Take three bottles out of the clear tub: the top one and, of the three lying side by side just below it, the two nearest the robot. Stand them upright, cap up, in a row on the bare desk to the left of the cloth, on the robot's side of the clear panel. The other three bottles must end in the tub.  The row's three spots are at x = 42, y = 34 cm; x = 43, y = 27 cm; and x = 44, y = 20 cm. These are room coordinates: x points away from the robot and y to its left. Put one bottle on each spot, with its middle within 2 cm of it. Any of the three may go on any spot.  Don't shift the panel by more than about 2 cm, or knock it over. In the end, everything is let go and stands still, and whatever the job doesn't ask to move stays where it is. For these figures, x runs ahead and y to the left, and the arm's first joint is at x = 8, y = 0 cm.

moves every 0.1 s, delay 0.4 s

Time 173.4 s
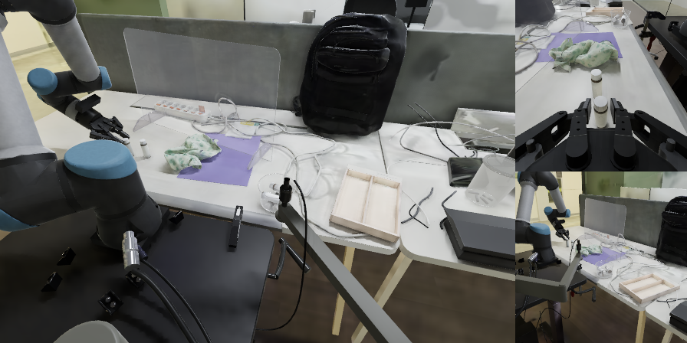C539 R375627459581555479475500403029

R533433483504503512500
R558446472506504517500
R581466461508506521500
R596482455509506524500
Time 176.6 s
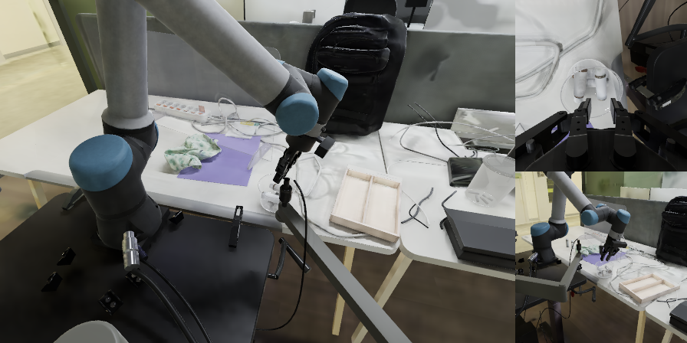C539 R518619391463593495453477415029

R502499499
hold
hold
hold
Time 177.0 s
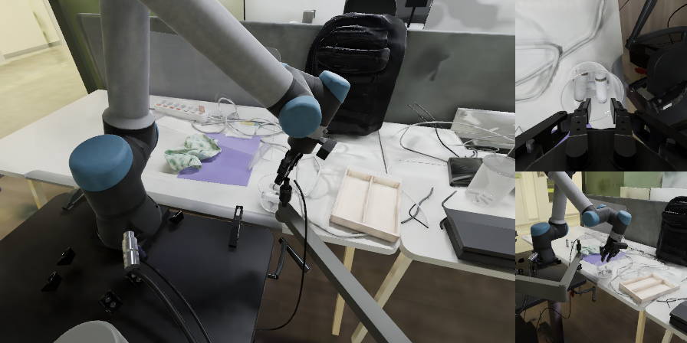C539 R518620390463593494453476415029

hold
R498504500
R496509499499499500500
R491520498499496500500
R486530498499494501500
R484534498500494501500
R483535498500495501500
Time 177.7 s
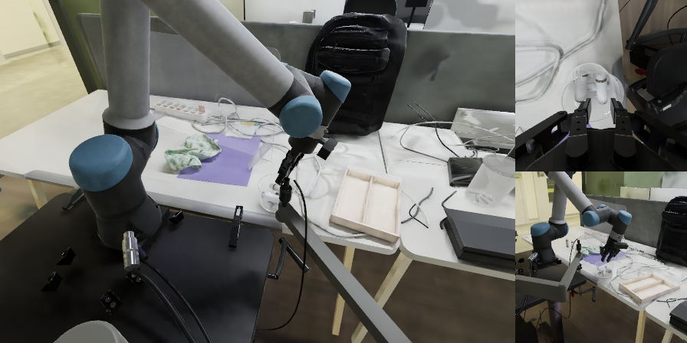C539 R519620390464593494453477415029

R484532498500496501500
R485530498
R487525499
R488522499
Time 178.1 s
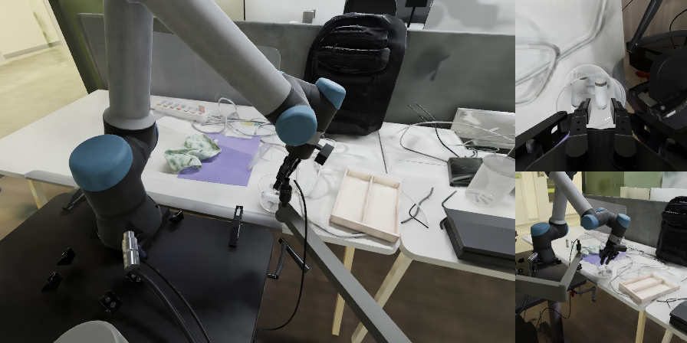C539 R517626389464593493456476413029

R491515500
R493510500
R494506501
R495504501
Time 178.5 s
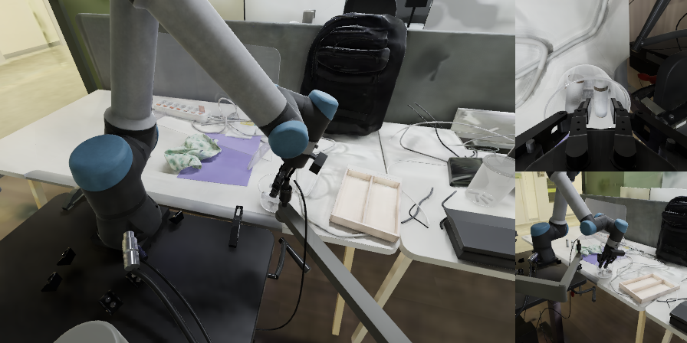C539 R514632389464593492458476412029

R496503501
R496502501
R497502501
hold
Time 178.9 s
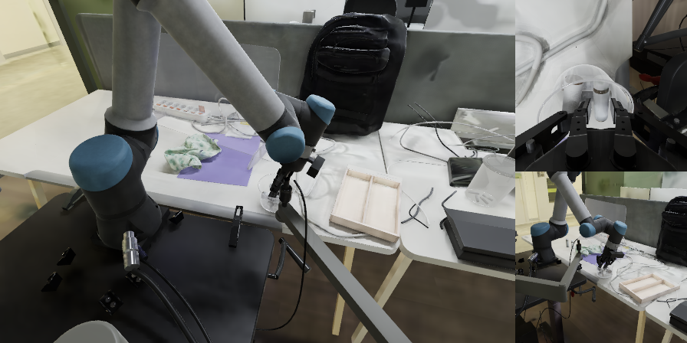C539 R513634389464593492458476412029

hold
hold
hold
hold
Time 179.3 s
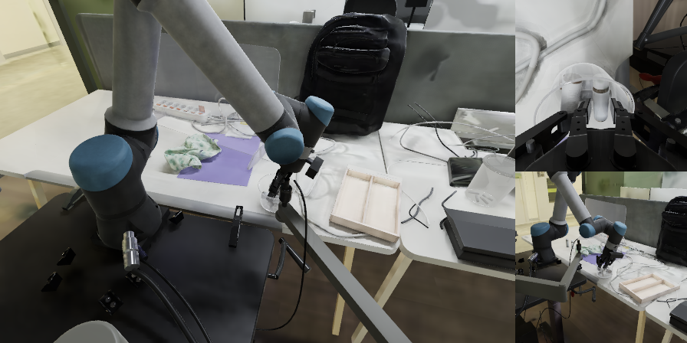C539 R512635389463593492459476412029

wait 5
R501499499500500500471
R501499499500500500471
R501499499500500500471
hold
R501500500500500500479
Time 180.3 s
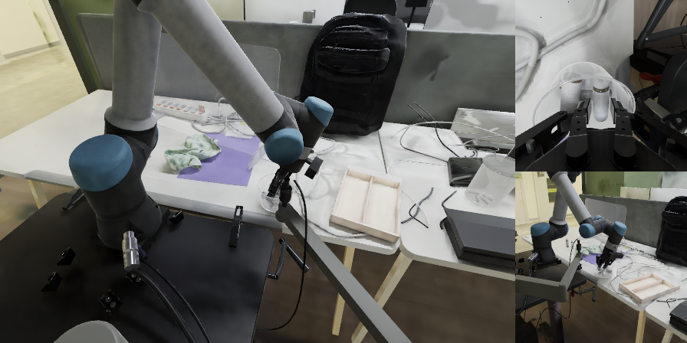C539 R512635389463593492459476412029

R501500500500500500479
R501500500500500500479
hold
hold
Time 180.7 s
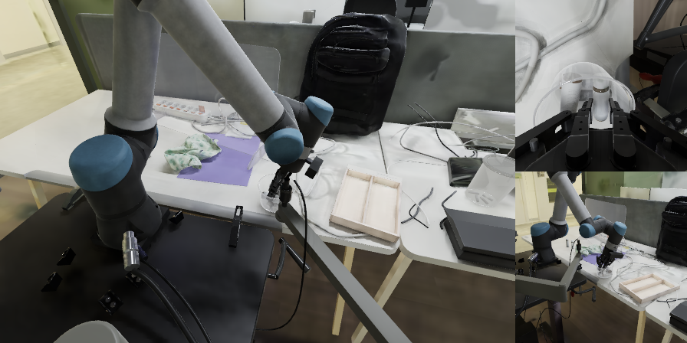C539 R512635389463593491459476412021

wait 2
R500495500
R500490501
R501474502
R502460503
R502440505
R502425508500500498490
R484422516501500493490
R466423524501499487490
R441443533501498479490
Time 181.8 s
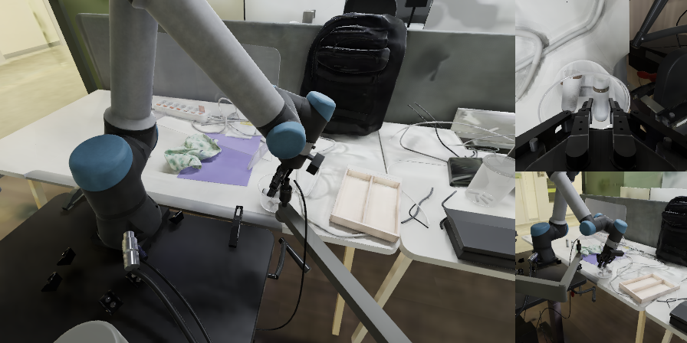C539 R513629389463592491459475412021

R420463540501497474490
R405480544501496470490
R396492546501495468490
R392498547500495467490
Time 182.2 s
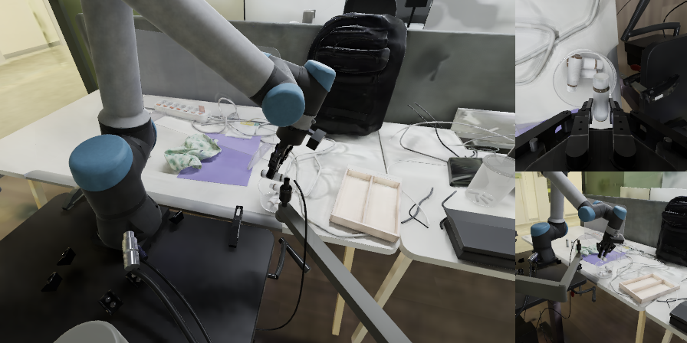C539 R509610393469595491458478412021

R390501546499495467490
R389502546498495467490
R389502545497495468490
R389502544496495468490
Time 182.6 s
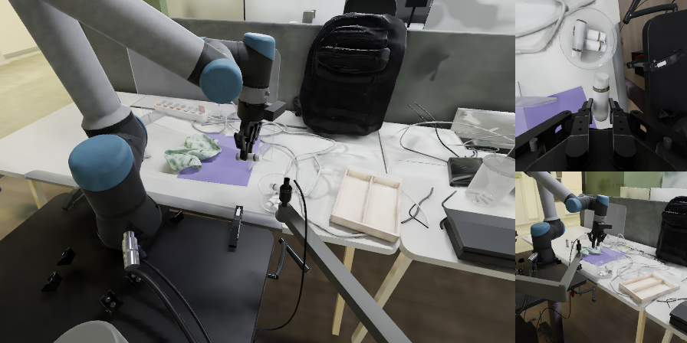C539 R487605404494599490457488411021

R389501544496495469490
R389500544495494469490
R389500544494494469490
R389500545493494469490
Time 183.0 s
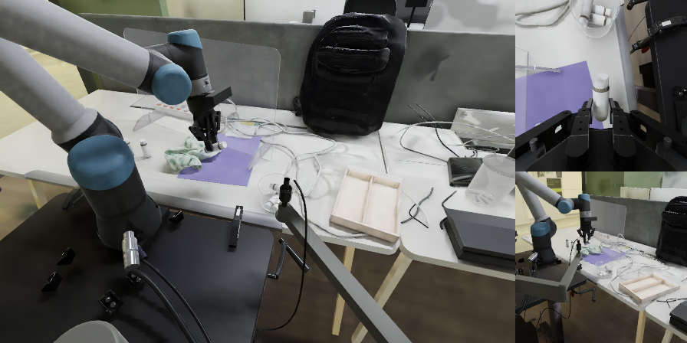C539 R461606417521597486458496409021

R388499545492494469490
R387499546492494470490
R387499546492494470490
R386500546492494470490
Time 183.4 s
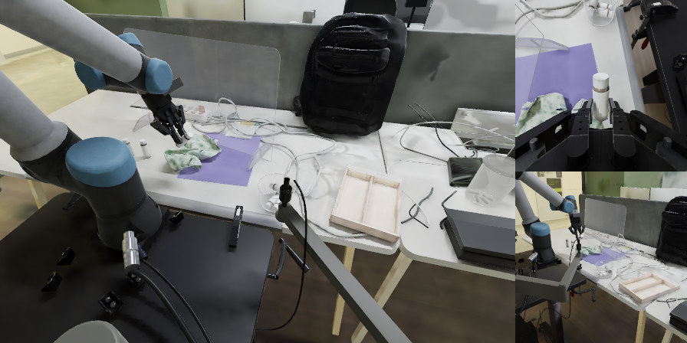C539 R438606426541589482461500408021

R386500545491494470490
R386500545491494470490
R386500544491494470490
R390507543491494471490
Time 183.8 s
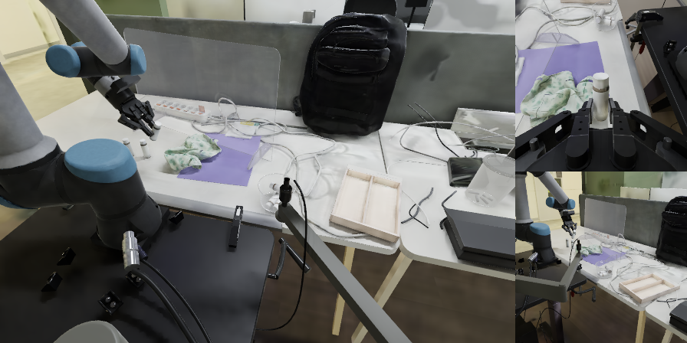C539 R409606440565573477466501406021

R394514541492494472490
R411533534493495477490
R428550527494496481490
R451563517496497487490
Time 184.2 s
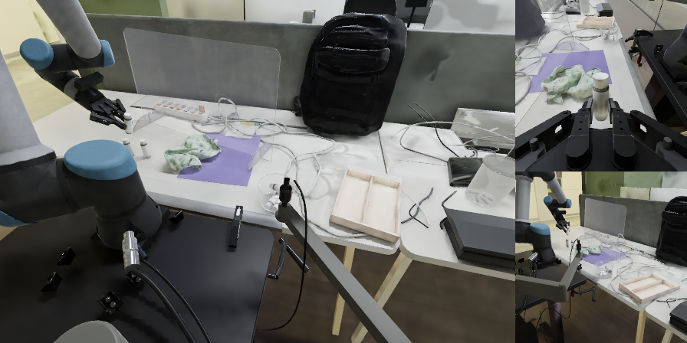C539 R386606450580555475470501405021

R469570510498498492490
R483567504499499496490
R491561501
R495547499
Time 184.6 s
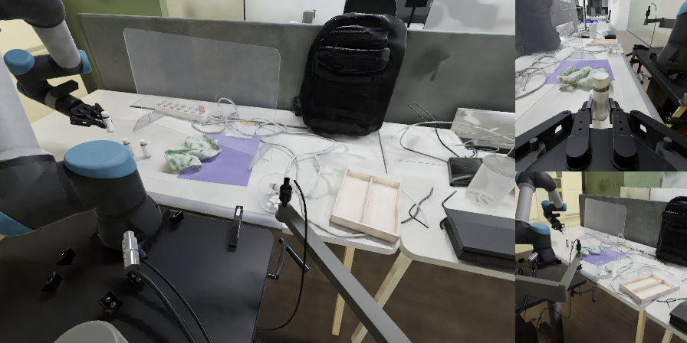C539 R362614460590535475474500403021

R497536499
R498523499
R498514499
R498508499
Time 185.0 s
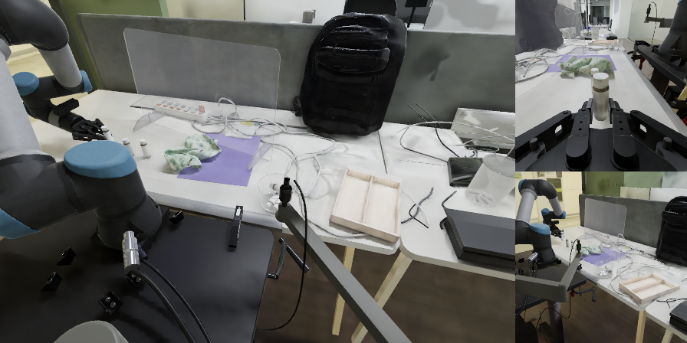C539 R358628462592531476475499403021

R498504499
R498502499
R498500499
hold
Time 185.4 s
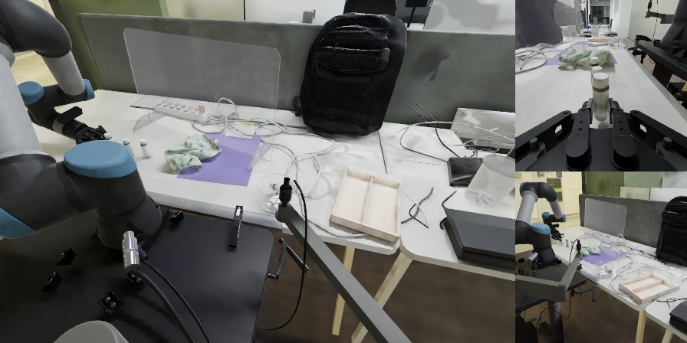C539 R358635462592531476475499403021

hold
hold
hold
hold
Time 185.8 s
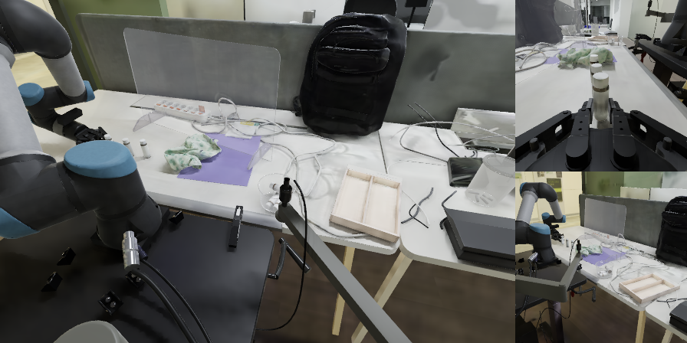C539 R358635462592531476475500403021

R501501500
R501502500
R500505499500500499490
R500508499
R500509499
R500509499
R501506500
R501505500
R501503500
R500503500
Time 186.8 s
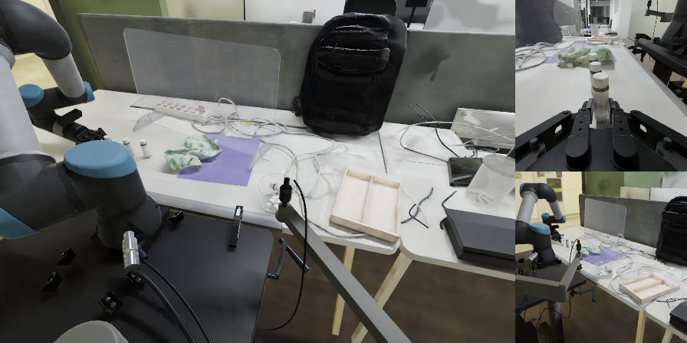C539 R358637461592531476475500403021

R500502500
hold
R500501500500500499534
R500501500500500499534
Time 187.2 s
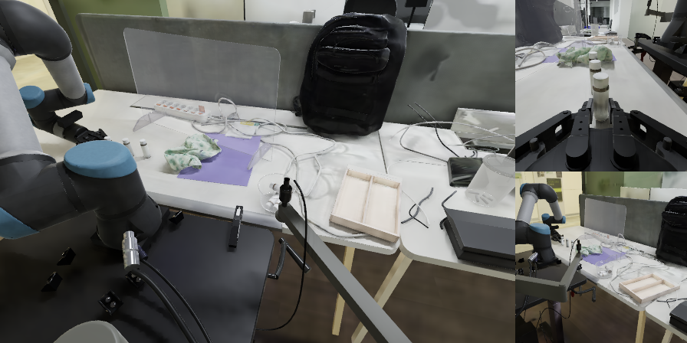C539 R358638461592531476475500403021

R500500500500500499534
R500500500500500500534
R500499500500500500526
R500499500500500500511
hold
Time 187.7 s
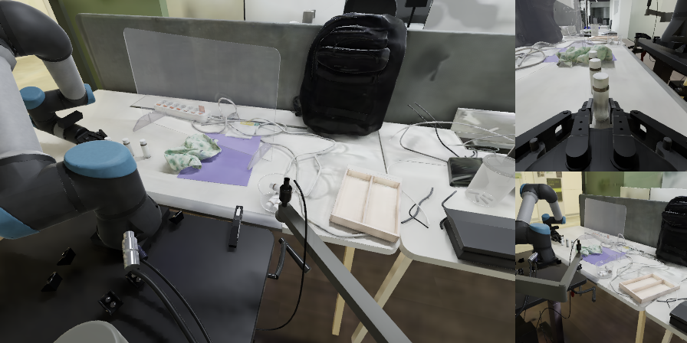C539 R358638461592530476475500403029

hold
hold
hold
hold
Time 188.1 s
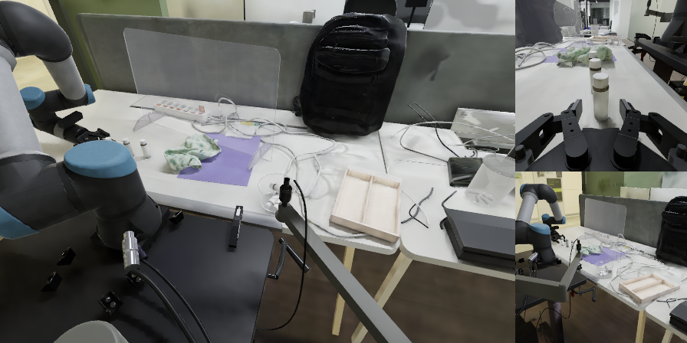C539 R358638461592530476475500403055

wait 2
R495497502
R490495503
R476487506
R463481509
R455468510
R451457511
R457453509
R463453508
R473462505
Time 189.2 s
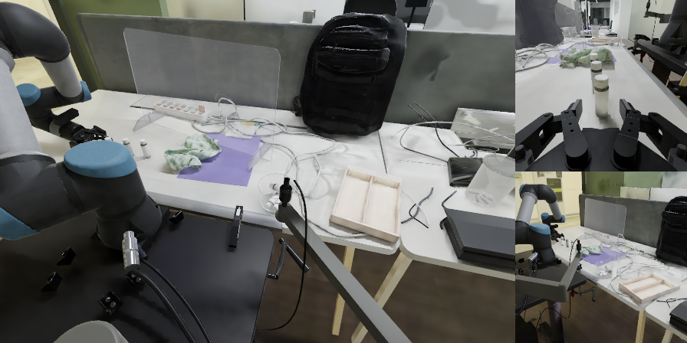C539 R351634463592530476475500403055

R481471503
R488482502
R493490501
R496495500
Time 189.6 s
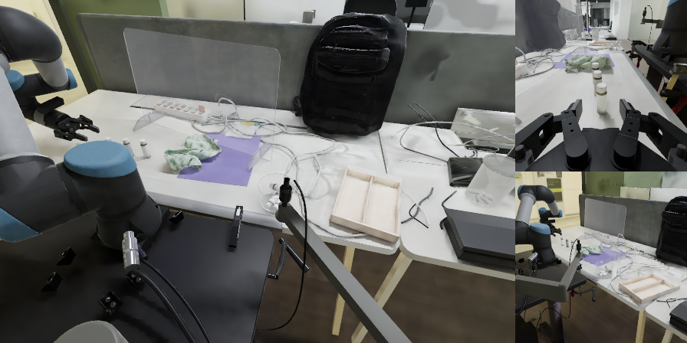C539 R341623466592530476475500403055

R498499500
hold
hold
hold
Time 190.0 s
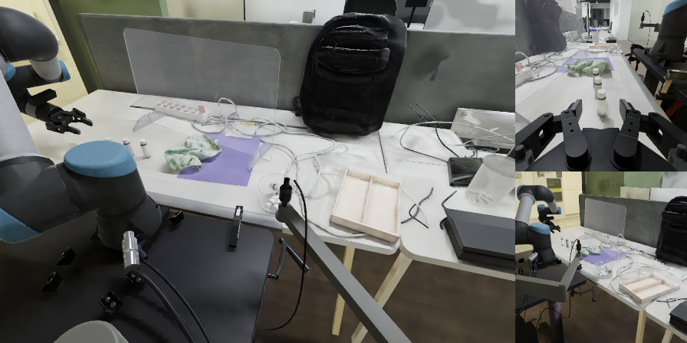C539 R339618467592530476475500403055

hold
hold
hold
hold
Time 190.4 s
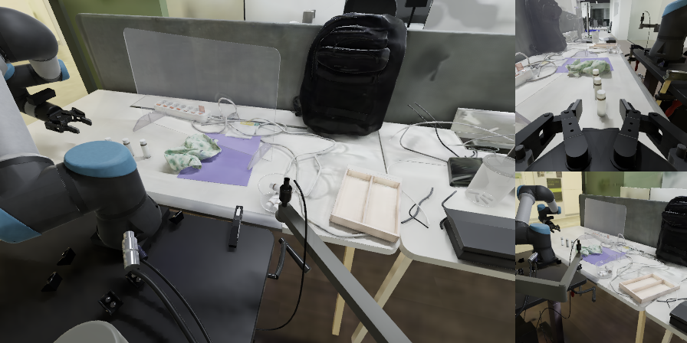C539 R338618467592530476475500403055

hold
hold
hold
hold
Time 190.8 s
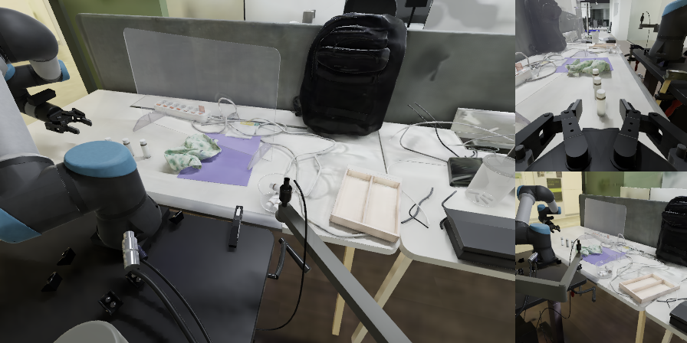C539 R338618466592530476474500403055

hold
hold
hold
hold
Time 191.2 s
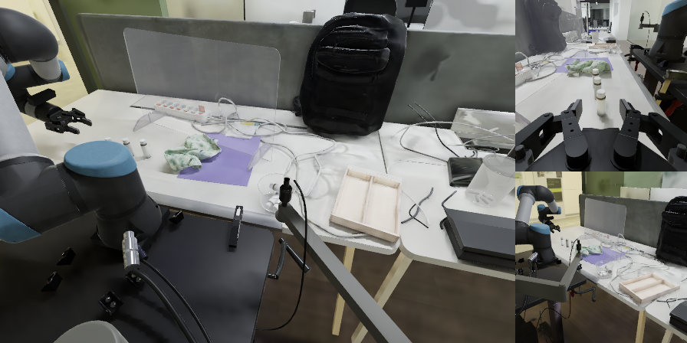C539 R338618466592530476474500403055

hold
hold
hold
hold
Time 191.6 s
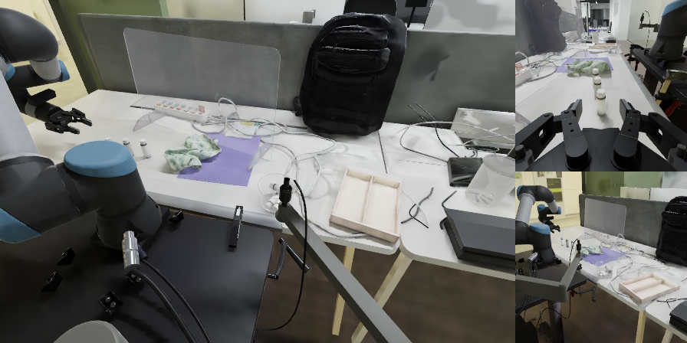C539 R338618466592530476475500403055

done
